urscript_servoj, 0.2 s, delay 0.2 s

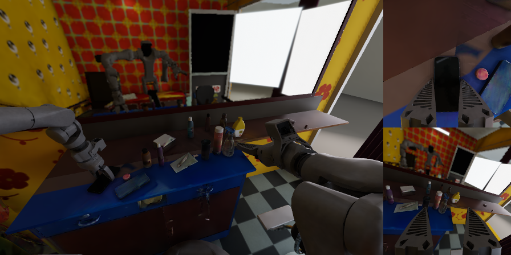R joints -87 2 -22 -168 -92 -72 71, 327 -217 302, 92 3 -38, 15 -94 30, 119. L joints -19 67 110 -73 -85 60 -11, 392 480 17, 17 -4 -98, -18 -98 1, 78. Base. Camera -115 24 614, 86 0 -51, 0 -100 0
servoj([-1.5100, 0.0310, -0.3883, -2.9245, -1.6107, -1.2623, 1.2328]) # right
rq_move(2) # right
servoj([-0.3347, 1.1774, 1.9174, -1.2749, -1.4815, 1.0391, -0.1896]) # left
rq_move(89) # left
set_base([0.000, 0.000, 0.0000])

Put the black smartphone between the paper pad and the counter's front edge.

servoj([-0.3564, 1.2005, 1.9077, -1.3259, -1.5166, 1.0700, -0.1395]) # left
rq_move(176) # left
set_base([0.000, 0.000, 0.0002])
